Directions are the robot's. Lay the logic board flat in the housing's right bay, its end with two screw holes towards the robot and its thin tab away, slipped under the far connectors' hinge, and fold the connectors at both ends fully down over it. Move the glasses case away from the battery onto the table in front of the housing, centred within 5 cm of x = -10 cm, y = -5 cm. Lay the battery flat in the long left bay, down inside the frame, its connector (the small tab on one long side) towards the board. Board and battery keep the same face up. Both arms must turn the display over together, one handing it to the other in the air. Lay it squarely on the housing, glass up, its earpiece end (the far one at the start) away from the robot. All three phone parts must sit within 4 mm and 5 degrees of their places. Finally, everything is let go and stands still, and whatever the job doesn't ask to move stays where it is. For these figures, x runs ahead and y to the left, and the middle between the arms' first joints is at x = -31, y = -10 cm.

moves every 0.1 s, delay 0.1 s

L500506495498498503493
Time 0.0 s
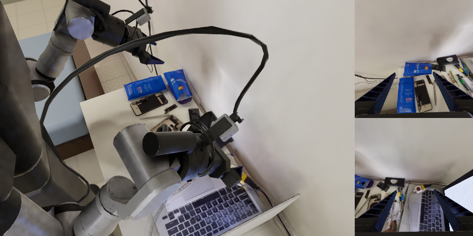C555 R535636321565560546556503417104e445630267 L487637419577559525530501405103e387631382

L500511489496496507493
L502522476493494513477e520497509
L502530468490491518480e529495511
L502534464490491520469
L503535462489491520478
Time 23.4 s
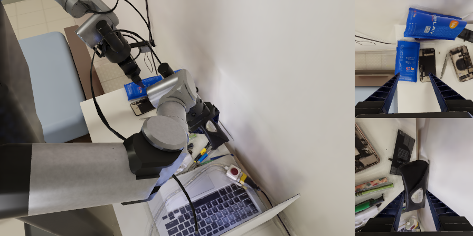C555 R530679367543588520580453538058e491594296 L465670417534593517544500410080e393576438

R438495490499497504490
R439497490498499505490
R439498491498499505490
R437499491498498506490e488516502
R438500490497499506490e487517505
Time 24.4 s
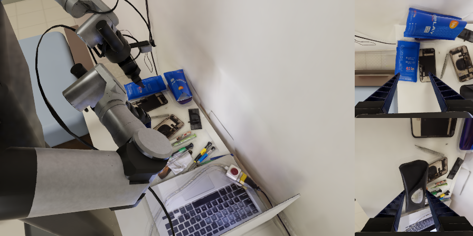C555 R471676356528595513586469541058e483604297 L465670417534593517544500410080e393576438

R476515495e496495514
R487510500
R496505500
R498501501
hold
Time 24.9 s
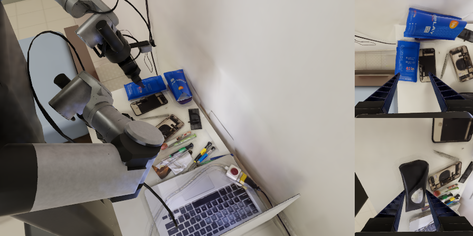C555 R459682354526596513586471542057e480605301 L465670417534593517544500410080e393576438

hold
R499504501
R498507500
R497508500
R497508500e501494507
R498506500e502492508
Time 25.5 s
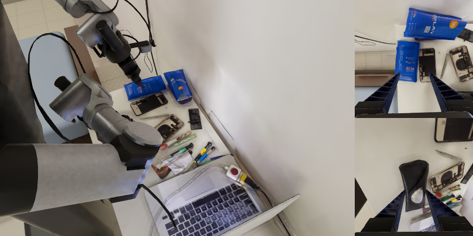C555 R458685354526596513586471541057e479605301 L465670417534593517544500410080e393576438

R501503501
R501502501499500500521
R500501501499500500521
R500500501500500500517
Re502495503
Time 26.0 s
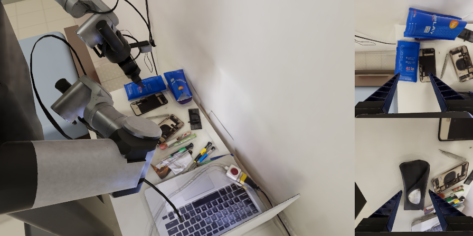C555 R458687354526596512586471541076e479604303 L465670417534593517544500410080e393576438

Re502495503
hold
hold
hold
R500499500 L507500492500505499500
R500498500 L513501485500510499500
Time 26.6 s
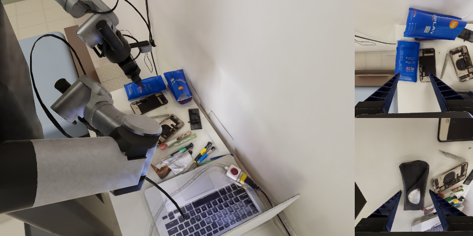C555 R458686354526596513586471542078e480602304 L465670416534593516543500410080e394576438

R501487500 L526501470500518497500
R501476500 L535502459500524495500
R510471498503506501500e516481499 L539502453500527495500
R518471493505513502500e523478491 L539502455501527495500
R536479486509524503500 L540503458500526495500e527517486
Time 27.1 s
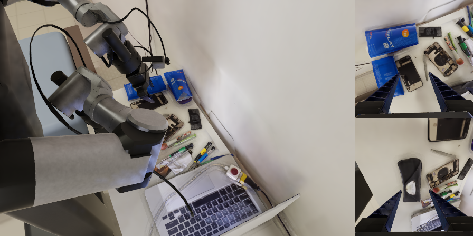C555 R460677353525596513589472535078e484598301 L481670396544590500503499400080e405582434

R546488480512532505500 L539505462500525496500e527516484
R552493475513537506500 L540509471500523497500
R550493476514537506500 L540512479501522498500
R551493476514537506500 L539517491502519500500
R551493476513537507500 L540520496502517500500
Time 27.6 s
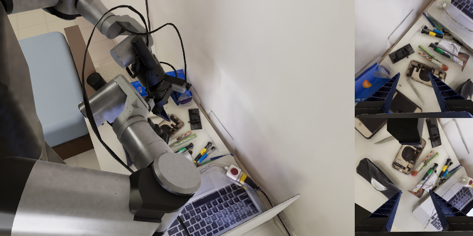C555 R483671343527595518595478477078e495595279 L499674379544587480460500408080e419587426

R550493476513536506506 L539522503503515500500
R550494477513535505506 L537522505503514501500
R536496483509526504500 L527516506502509501500
R524498488505516503500 L518509507501503501500
R510499495503507502500 L508505506
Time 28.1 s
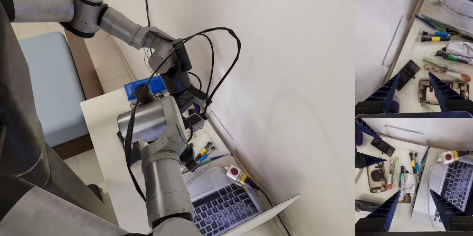C555 R508668331530593522562499422083e495591255 L517685376536589471434502424080e436592409

R505500497500503500500 L503501503
hold
hold
hold
hold
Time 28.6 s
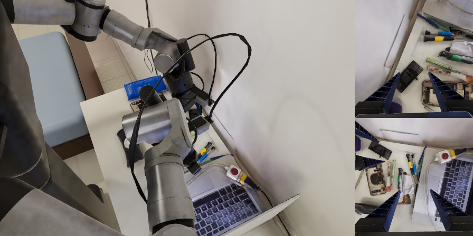C555 R510668330530593522559500419083e495591254 L518686377535589471434501425080e437593406

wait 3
L502504503499502498500
L504508506497504496500
L502511505497502497500
L501511504
L501508500
L501506500
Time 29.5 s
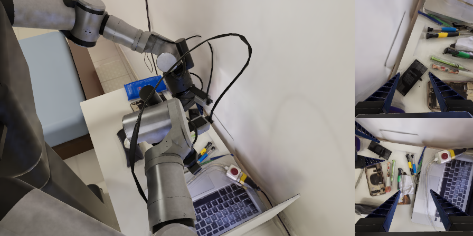C555 R510668330530593522559500419083e495591254 L520689379538587467431502427080e436596405

L500503499
L500502499
L499502499
L499502499
L499502499500500500489
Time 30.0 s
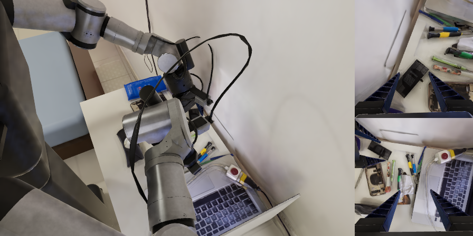C555 R510668330530593522559500419083e495591254 L520690380538587467432502427080e437597403

L499502499500500500489
L499501499500500501485
L499501500500500501490
L499501501501500500487
L499501502501500500491
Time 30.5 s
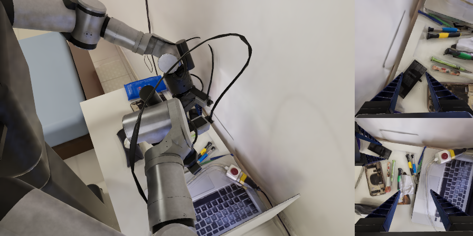C555 R510668330530593522559500419083e495591254 L520690379538587467432502427061e437597403

L499501502500500500485
L499501502500500500488
L499501501500491500491
L500501502500482500493
L498501498500491500504
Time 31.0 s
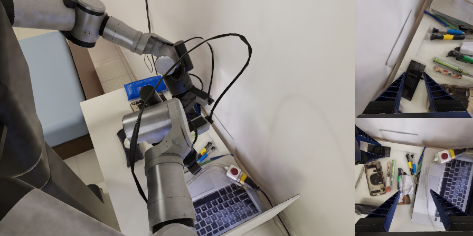C555 R510668330530593522559500419083e495591254 L521690380541586471441502420051e436597404

L497501496
L498501497500509501500
L500501496500518501500
L501501498500510501477
L500501500500501501477
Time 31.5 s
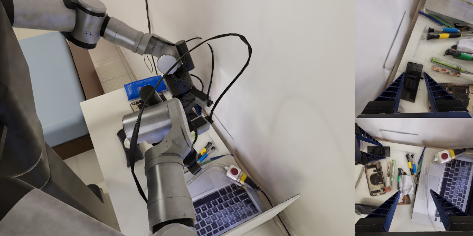C555 R510668330530593522559500419083e495591254 L520690379538587467432502427050e437597403

L499501501500500500485
L499500501500500500485
L499500501500500500485
hold
hold
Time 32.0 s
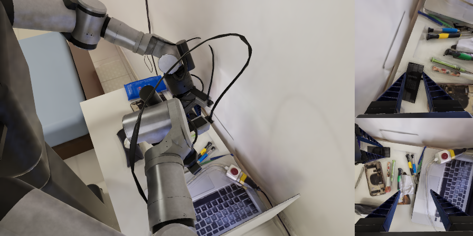C555 R510668330530593522559500419083e495591254 L520690379538587467432502427046e437597403

hold
L499496499
L498492497
L498487495500492499490
L497486493500487499490
L493486490500487499490
L494487490499489499490
